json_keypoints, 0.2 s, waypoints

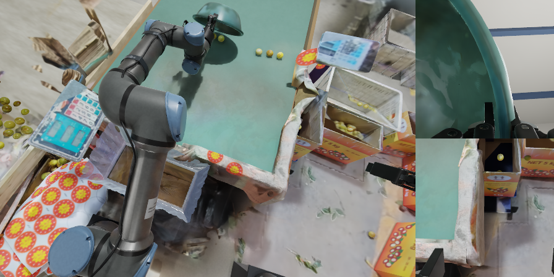R 377 -367 826, 49 1 -87, -3 -100 -2, 87. L 1026 199 608, 100 -6 7, -7 -3 100, 12. Camera 146 36 1240, 40 3 -91, 28 -95 9
{"right": {"points": [318.0, -368.1, 930.7, 378.5, -313.6, 827.5, 375.6, -421.0, 825.0]}, "left": {"points": [906.5, 206.2, 599.9, 1024.9, 198.8, 623.9, 1027.1, 199.7, 592.1]}}

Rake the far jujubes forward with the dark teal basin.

{"left": {"points": [906.6, 206.1, 599.6, 1025.4, 199.0, 618.1, 1026.8, 199.6, 598.1]}}
